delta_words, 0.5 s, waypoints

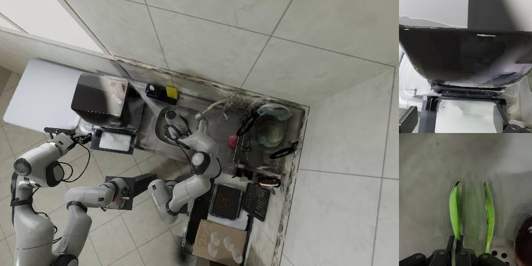R -212 1467 276, -7 100 -3, 89 8 45, 6. L -652 961 141, 3 86 51, 100 2 -10, 89. Camera 1514, 0 99 15, 100 0 0

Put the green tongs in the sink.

R left 1 up 2 away 2 tipaway 0 close 6 L open 1
